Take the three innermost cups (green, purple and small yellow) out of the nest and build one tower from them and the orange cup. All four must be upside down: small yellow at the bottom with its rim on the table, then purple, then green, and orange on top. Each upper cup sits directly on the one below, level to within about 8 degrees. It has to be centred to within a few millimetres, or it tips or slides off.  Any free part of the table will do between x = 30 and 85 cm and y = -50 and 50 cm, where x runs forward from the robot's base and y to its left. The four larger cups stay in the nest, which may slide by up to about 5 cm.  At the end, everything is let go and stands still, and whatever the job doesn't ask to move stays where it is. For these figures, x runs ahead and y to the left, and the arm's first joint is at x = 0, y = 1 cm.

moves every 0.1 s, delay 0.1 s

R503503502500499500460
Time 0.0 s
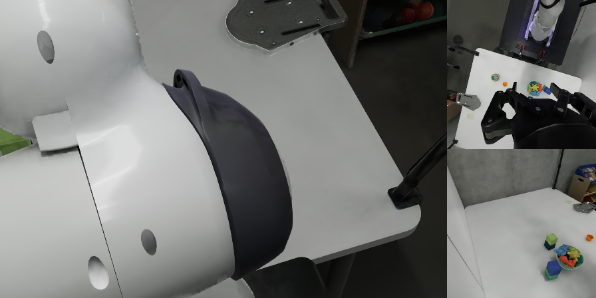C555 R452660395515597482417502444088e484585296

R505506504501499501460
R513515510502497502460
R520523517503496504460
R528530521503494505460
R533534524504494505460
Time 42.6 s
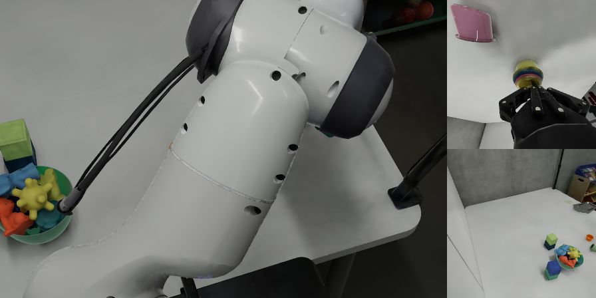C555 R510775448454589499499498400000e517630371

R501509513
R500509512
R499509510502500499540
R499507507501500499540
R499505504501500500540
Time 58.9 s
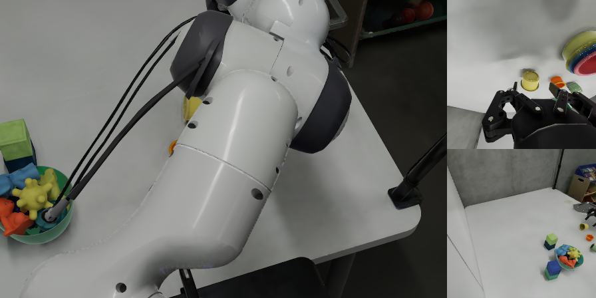C555 R491775477445583494509499400084e511653382

R481527500
R480533502
R485530504
R489525506502502499500
R494517507503502499500
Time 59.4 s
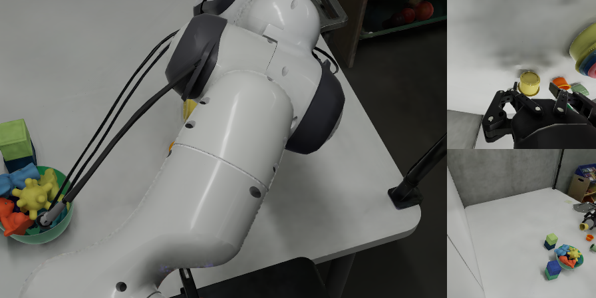C555 R485781475445583493510498401084e509655383

R498511509503502499500
R499508509503502499460
R499507508502501499460
R499507508502501499460
R499507508502501499460
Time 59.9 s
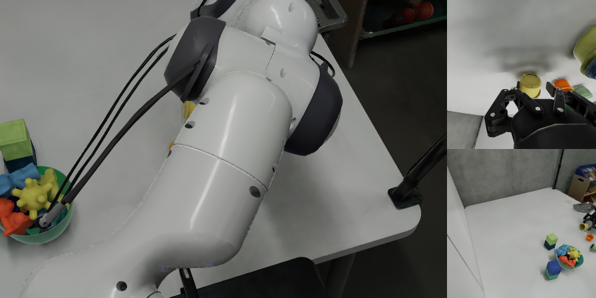C555 R484783475445583493509498400062e509656384

R499507507502501499460
R499507506502501500460
R499504505501501500460
R499501505501501500460
R499493505501501499490
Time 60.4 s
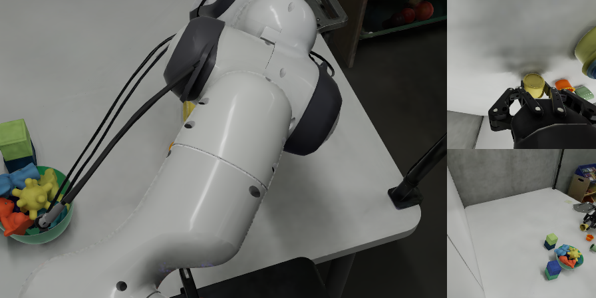C555 R484783475446584494509499400053e509656384

R500486505501501498490
R502483505501501492490
R504480503501500486490
R508482500501500479490
R512485496500499473490
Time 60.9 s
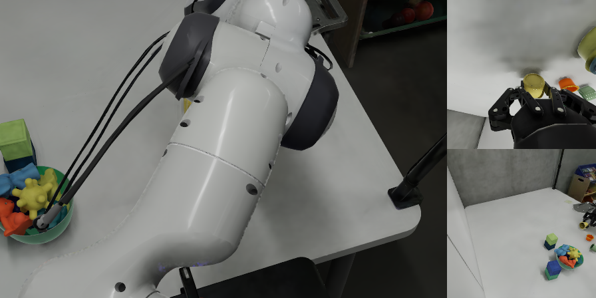C555 R484780479450587498507501400053e506654384

R516487493500499470490
R518488492500499469490
R521488492500499469490
R522488492500500469490
R523489493500500470490
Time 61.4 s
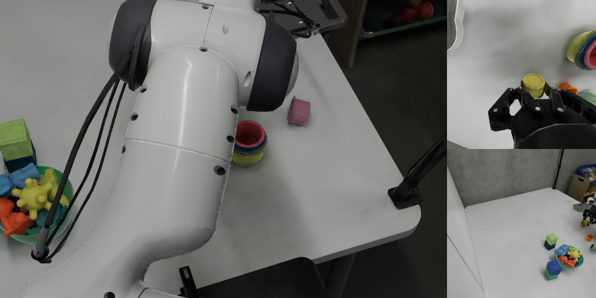C555 R488778482482598499508501400053e493644386

R523490494501500470490
R523492495501500470490
R522493495501500470490
R522495496502500471490
R521497497502500471490
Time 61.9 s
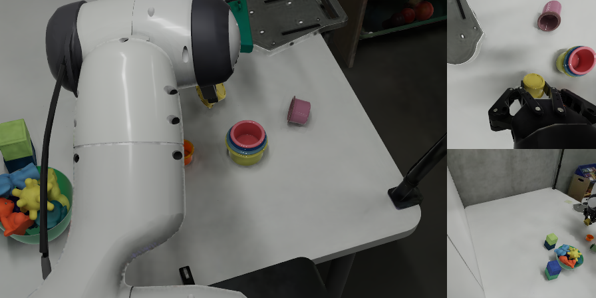C555 R495775482519598501508499400053e476642386

R522502498502500471490
R523507499502500470490
R524511500501501470490
R524512502501501469490
R524513506501501469490
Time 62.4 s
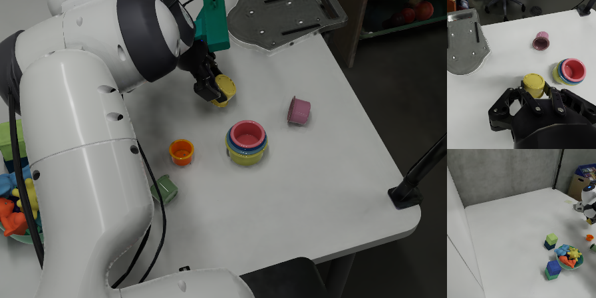C555 R501774482550586504508500400053e460647385

R525513508502500468490
R525513509502500468490
R525513509502500468490
R520511509502500476490
R517511509502499477490
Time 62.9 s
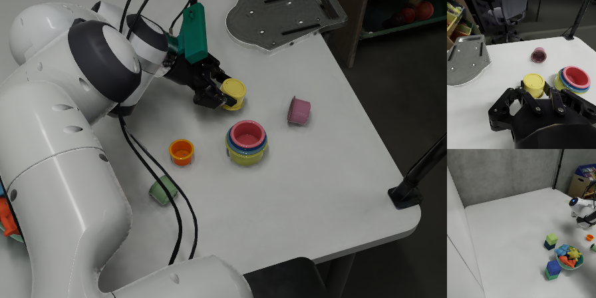C555 R506777483576564505507499400053e450663384

R517509508502500477490
R516506506502500480490
R513508505502500483490e517543500
R512509504501500486490e520539500
R512509503501501489490
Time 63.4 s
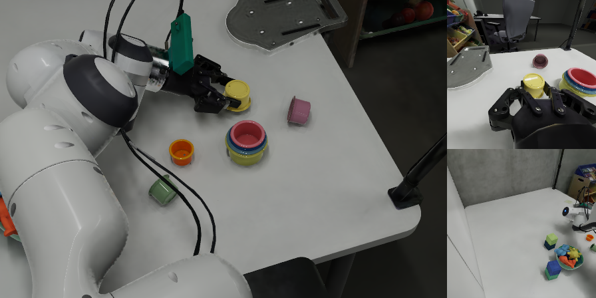C555 R509780485588546507508499400053e449678383

R512510502501501493490
R512510502501502496490
R512507500501502497490
R511505500
R510503499
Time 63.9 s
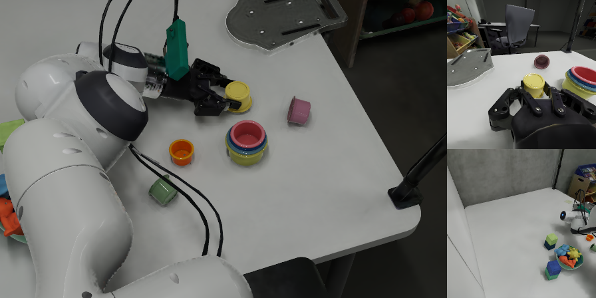C555 R509782486591541508509499400053e451685383

R510503498
R510503497
R511503496
R509504497
R506504498
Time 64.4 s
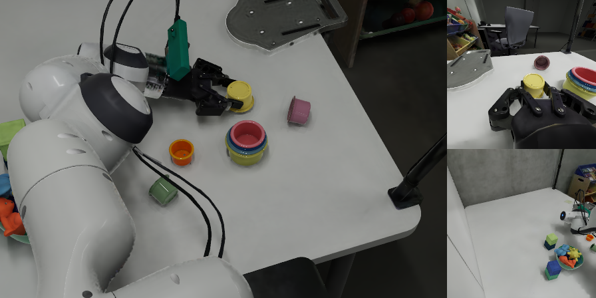C555 R511782486592539507507500400053e453687383

R502502499
hold
R498499500
R498499500
hold
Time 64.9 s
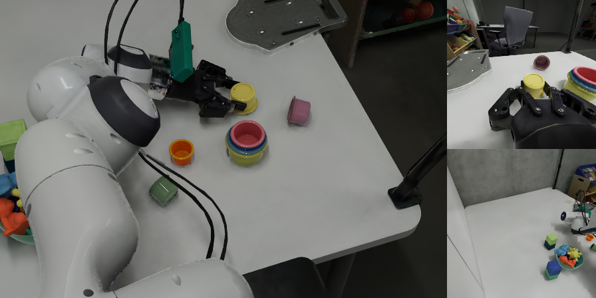C555 R512783486592539506507500400053e455688383

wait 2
R500501499
R500502499
R500503499499500500535
R500504499499500500535
R499503500499500500535
R499503501500499500527
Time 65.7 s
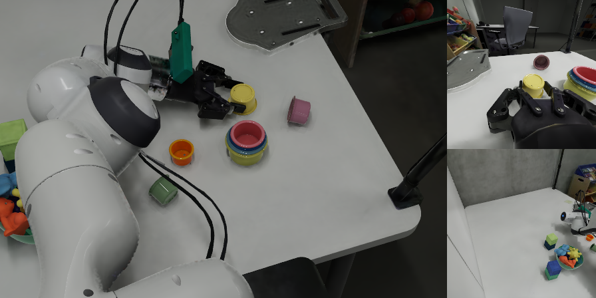C555 R512783485592539506507500400065e455688383

R496500501500499501518e503496502
R494497501500500501508e501493502
R486491499
R480484499
R474478499
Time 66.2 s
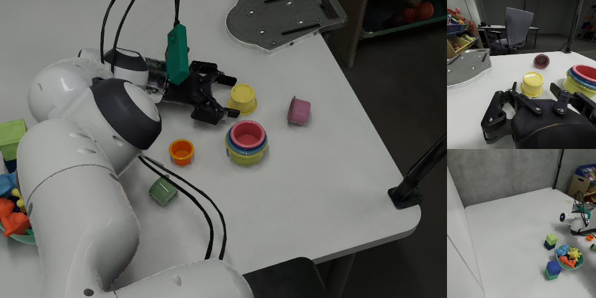C555 R510783485592538507508500400088e454688383

R471475497
R478471494499501506500
R488469490499502511500e486432505
R504471487499503519500e497414507
R514475486500503526500
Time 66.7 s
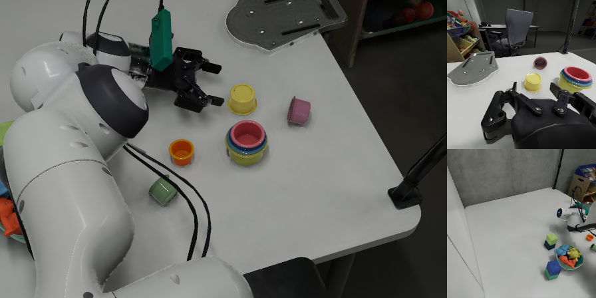C555 R502775487591541507507501400087e451679384

R523484482500504530500
R527492478499503532500
R526498475498503533493
R523502473498502534493
R520502474499502534494
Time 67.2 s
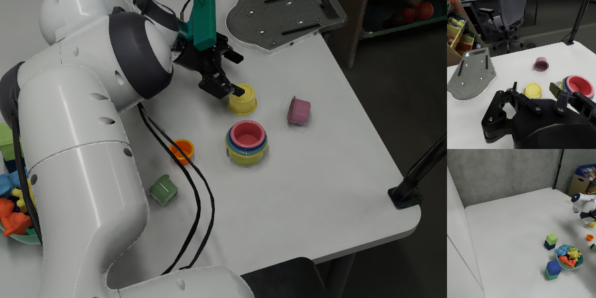C555 R514770486572569504501505400080e462655387

R518501476500502534500
R517499478500502533500
R517498480501502533500
R517497482502502533500
R518497483502502532500
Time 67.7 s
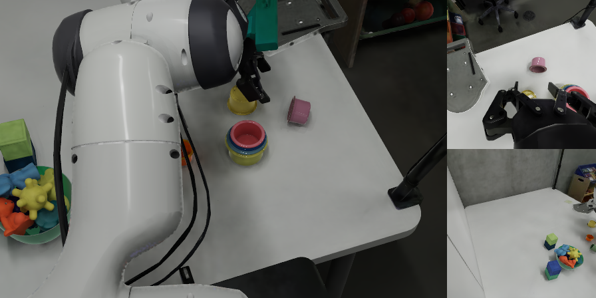C555 R525772482545589502495504400080e481644387

R518496484503501532500
R518496486503501531500
R518497487504501531500
R518497488504501530500
R519498490503501530500
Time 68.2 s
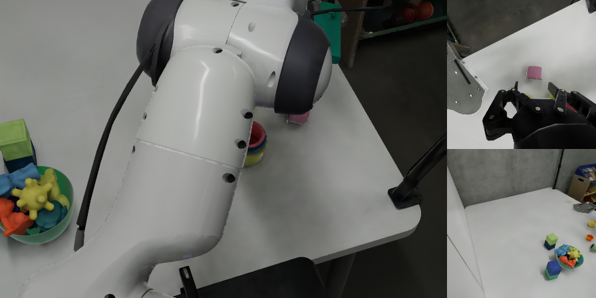C555 R537771477505600503489503401080e507641380

R518498493503501528500
R511501498503500521500
R508505501503500520500
R503508503502500520500
R502508504502500520500
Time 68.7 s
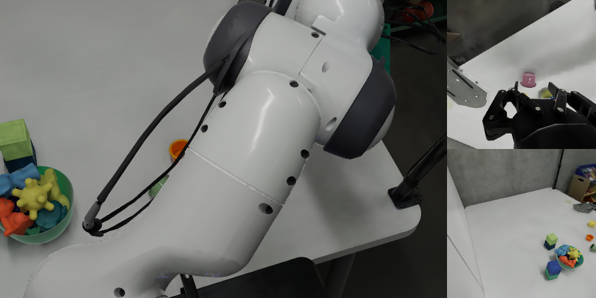C555 R545769473480598504485501401080e522643374

R501507506503500514500
R501509506503501514500
R499510505503501515500
R497509505503500515500
R496511506503500512500
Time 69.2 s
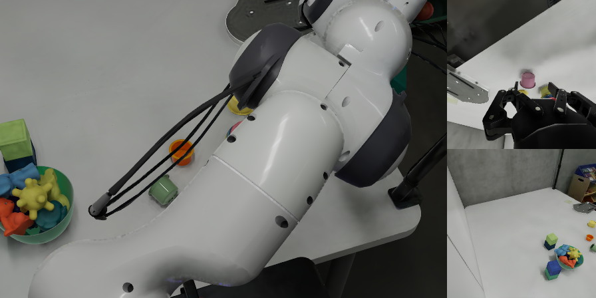C555 R547770472464593505483499401080e528652372

R494513507503499509500
R491512507503499506500
R489510508503499504500
R489508507502499503500
R491505505502499503500
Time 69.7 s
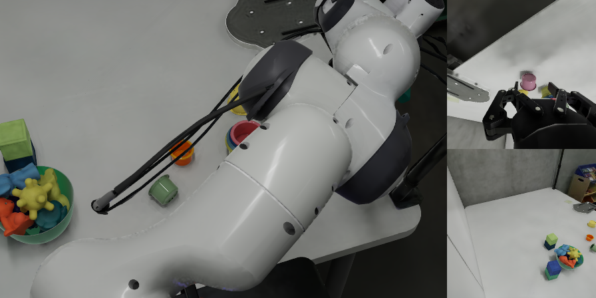C555 R548773473457590506482499402080e529658372

R492504505502499502500
R492504504502499502500
R492503504502498502500
R492504504502498502500
R494504503
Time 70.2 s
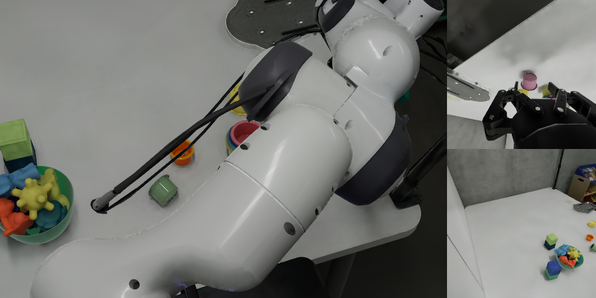C555 R546773474455589507483500401080e529659372

R496503502
R499502501
hold
R503501499
R502500498
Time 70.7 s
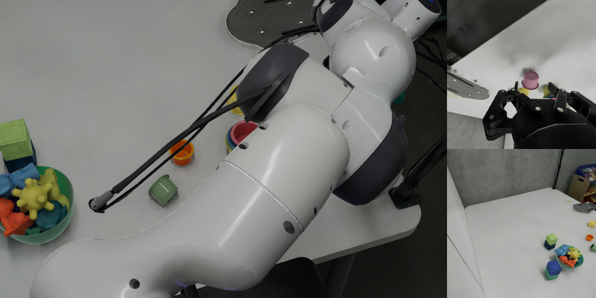C555 R545774474455589508484501401080e529660373

R501500498
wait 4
R497503499
R495507500
R491515500
R487523501
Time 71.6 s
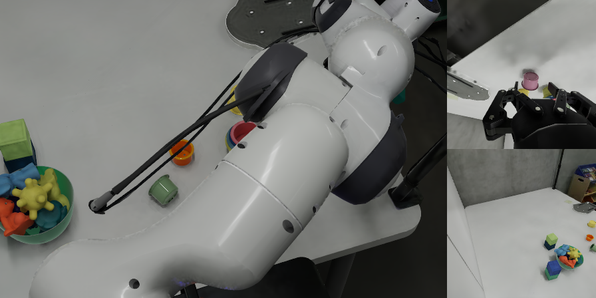C555 R545775474455589507484500401080e528660373

R485529502
R486533504
R491528506
R495521506
R500512507
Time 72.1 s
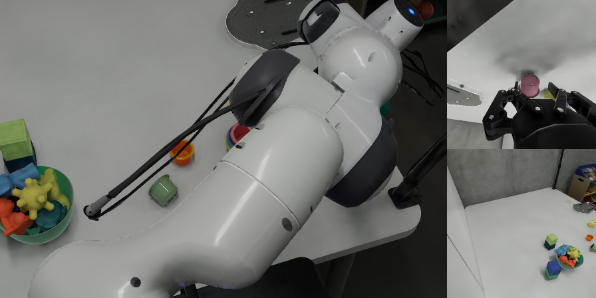C555 R539784473454589505485498401080e527664374

R503506507
R504503507501501499460
R504502507501501499460
R503503506501501499460
R501503503501501499460
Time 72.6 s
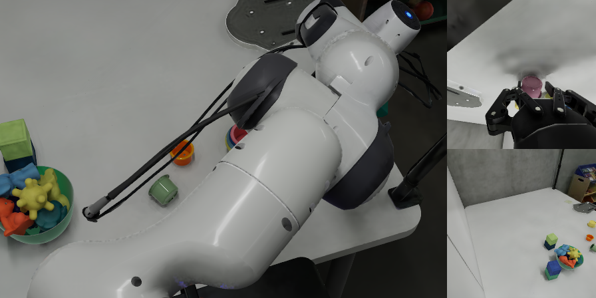C555 R539785474454589506485499401057e526667375

R501503502500501499460
R501502501500501499460
R501499501500501500460
R501496500500501500460
R500488500500501499490
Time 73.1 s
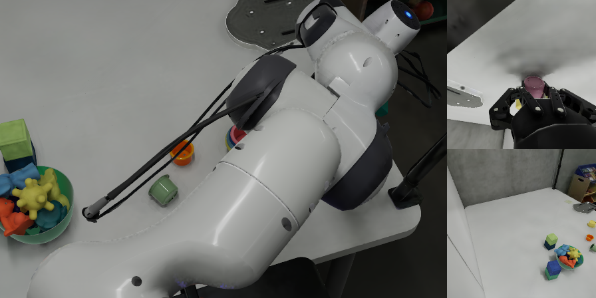C555 R539785475455589507485500401049e526667375

R499481500500501498490
R495475499499500492490
R489470497498499487490
R481469493497498480490
R476469488495497474490
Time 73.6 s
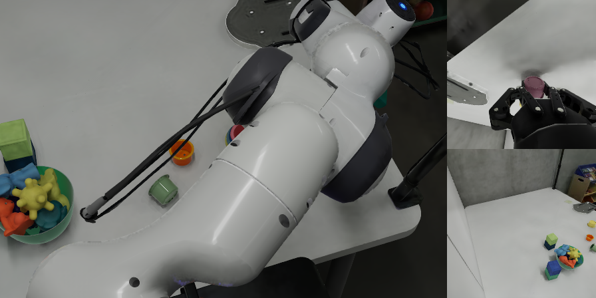C555 R539782479461591509484503401049e524662376

R471467483494497471490
R469465480494497470490
R470464477495498471490
R472463476496498471490
R474467475496498471490
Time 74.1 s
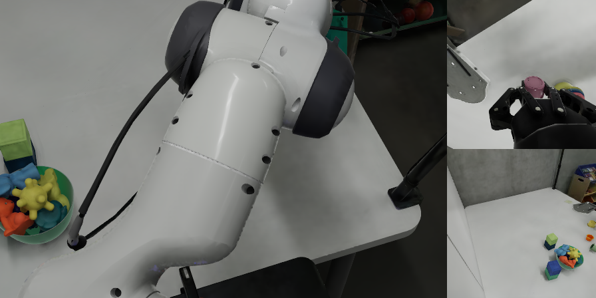C555 R528773482494600506490505401049e508645381

R474470476497499471490
R474477477497499472490
R474482478498499472490
R474488480498499472490
R476492481498499472490
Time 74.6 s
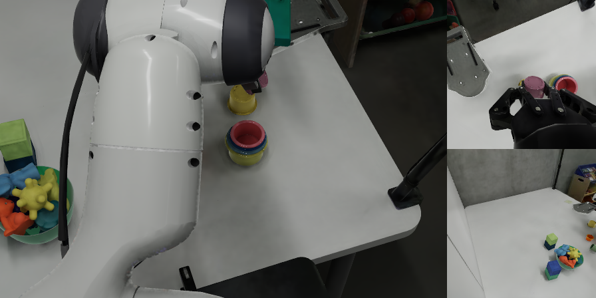C555 R516765481530595504496506400049e484635383

R477497481497499472490
R480501483497500472490
R482506485497500472490
R483509489498500471490
R484511493498499470490
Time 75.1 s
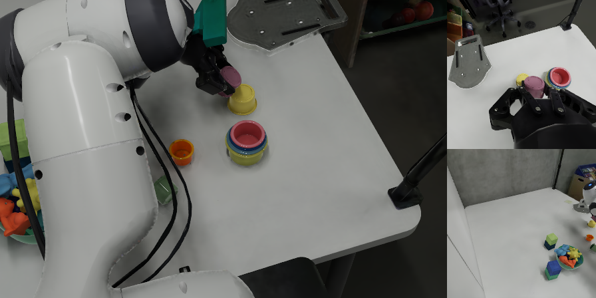C555 R503764478560580504501505400049e462638383

R485513496498499470490
R494511498499500477490
R497510500499500479490
R502507500500500481490
R504505500500500482490
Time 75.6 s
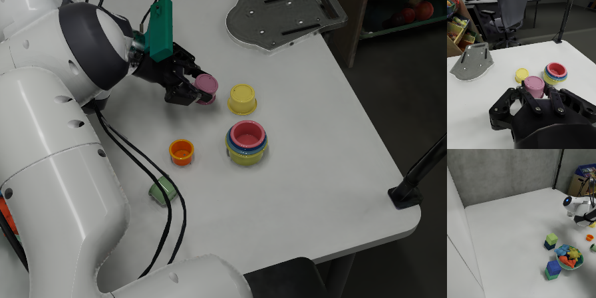C555 R493767478580560505505502400049e446652382

R504504499500501485490
R504504498499501485490
R505503497499501485490
R506503497499501485490
R506503497500501484490
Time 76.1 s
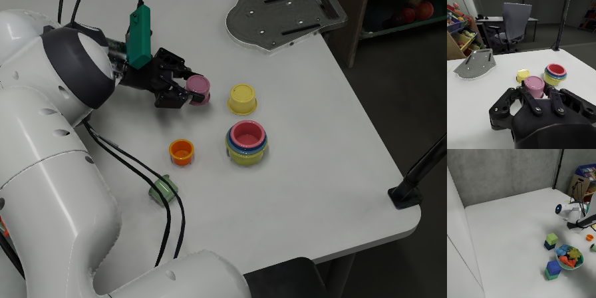C555 R489768478589545507507501400049e441664381

R507503497500501485490
R507503498500501486490
R510502497500501489490
R512501498500501492490
R515499497500502495490
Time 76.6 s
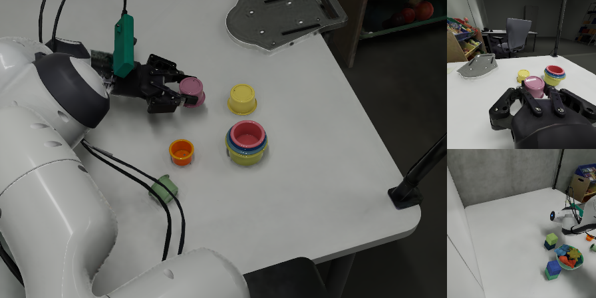C555 R486770479594534508509500400049e439673380

R516498496500502496490
R516497495500503497490
R516498494500503497490
R514500495500503498490
R511502496
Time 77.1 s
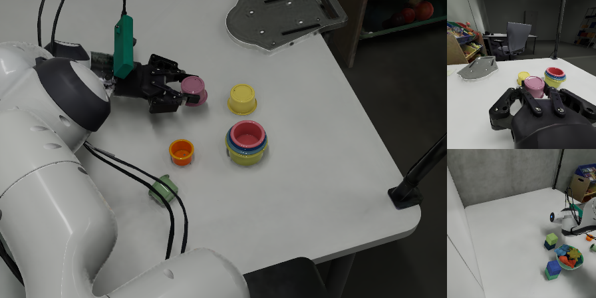C555 R489768478595530508508500400049e440675380

R506503497
R501503498
R497502498
R496501499
R497500500
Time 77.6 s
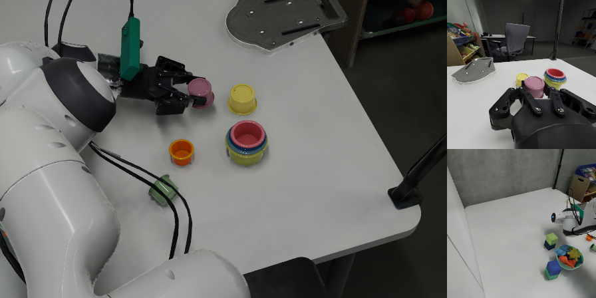C555 R491769478595530506507500400049e441675380

hold
hold
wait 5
R503499501
R506499502
R516499505
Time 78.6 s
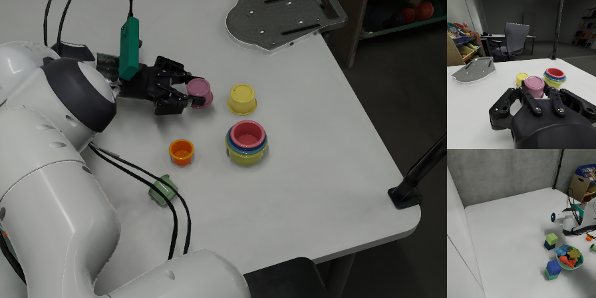C555 R491769478595530506506500400049e442675380

R525500508
R536500513
R541501517
R535501517
R531502517499497501490
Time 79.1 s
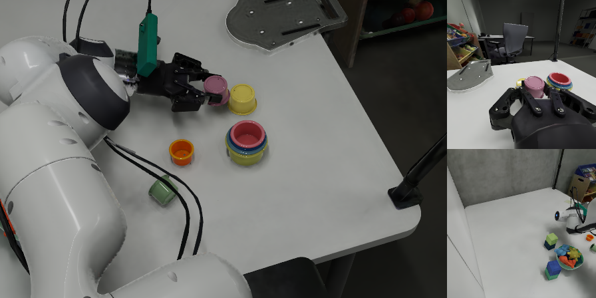C555 R501769480595530504504500400049e446675382

R525502515499496501490e516503506
R520503515499496500490e514504505
R515504512499497501490
R512506510499497502490
R509507509499497502490
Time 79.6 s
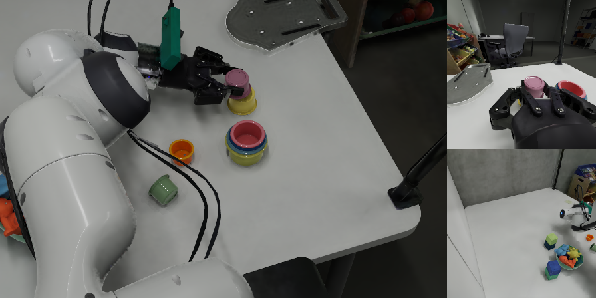C555 R511768483595530504504501400049e451676385

R508507509498497501490
R505507507498497501490
R502510507498497501490
R500513506498497501490
R499513506498497501490
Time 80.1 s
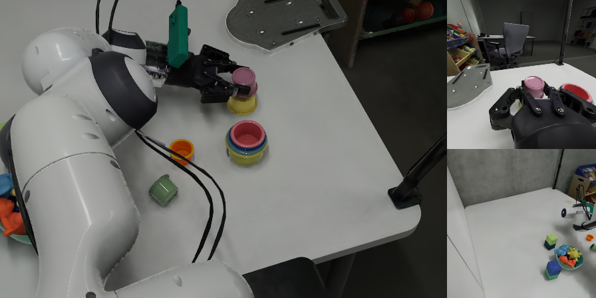C555 R514768484595530504504501400049e453676385

R499514506498497501490
R500513506499497501490
R500511505
R499510505
R499508505e507506501
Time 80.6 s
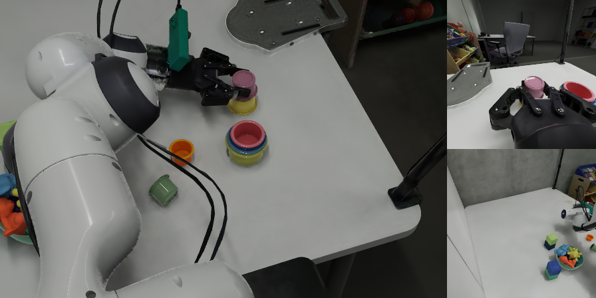C555 R514770484595530505505500400049e454678385

R499507505e507505501
R500506504
R501504502
R499503502
R498503501
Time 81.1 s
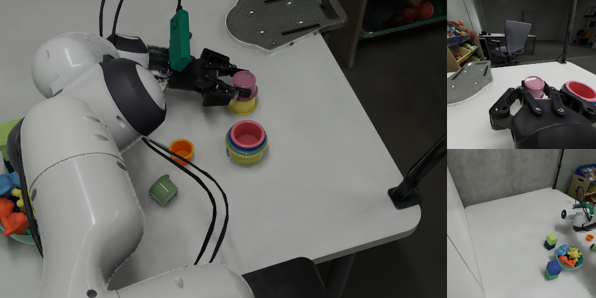C555 R514772485595531506506500400049e456679386

R498503501
R499502501
hold
hold
hold
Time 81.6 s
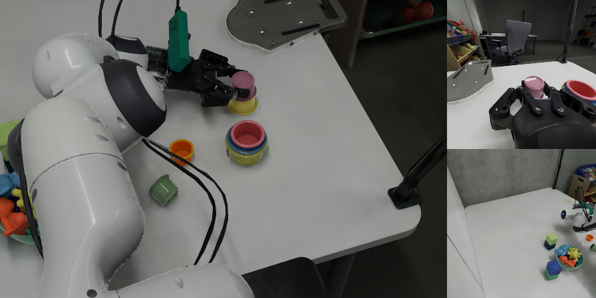C555 R513772485595531506507500400049e456679385

hold
hold
R502500501
R502500501
R502500501
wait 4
R500500501499500500537
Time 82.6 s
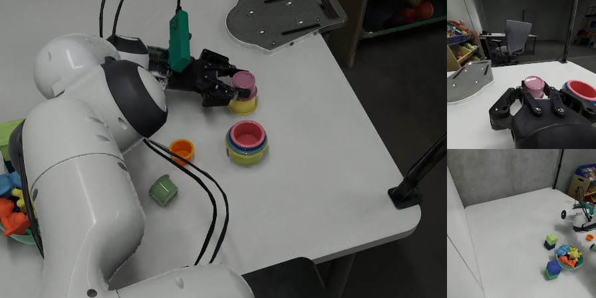C555 R514772486595531506507500400049e456680386

R500499501499500500537
R500499500499500500537
R501499500499500500529
R498498499500500500520
R494496499500500500510
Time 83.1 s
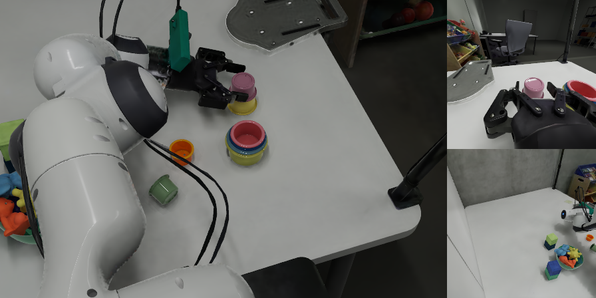C555 R514772486595531507507499400080e456680385

R485491498
R477486497
R470482495
R466478493
R470479486501504505500
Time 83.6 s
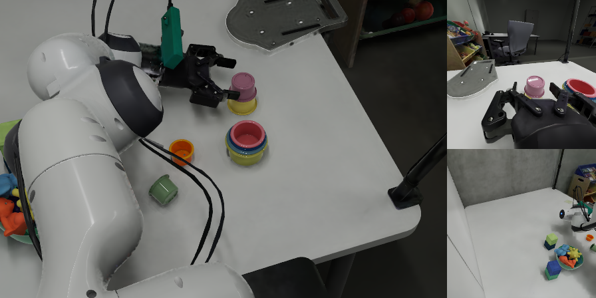C555 R509770488595531509509500400086e454678385

R475483480502506510500e490452501
R481489469504510517500e496433502
R486493462506511523500
R486496455507511527500
R485497448508512529500
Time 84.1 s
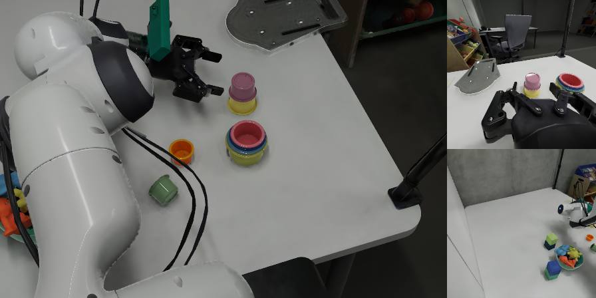C555 R502767486589544507504507400086e453665385

R482498441508512530490
R478498437508512530490
R476497435508512530492
R475496433507512530500
R475495434507512531500
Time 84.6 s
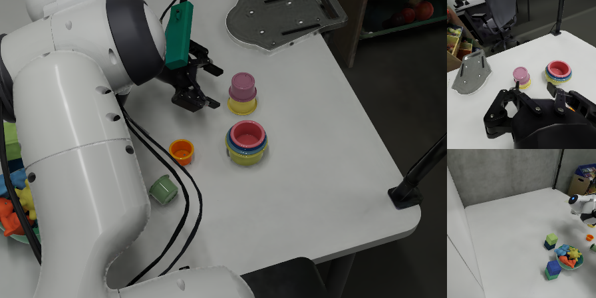C555 R498768474571570505490517402075e459642383

R475494434507512531500
R475493435508512530500
R475493435508512529500
R474492436508512529500
R473492437507512529500
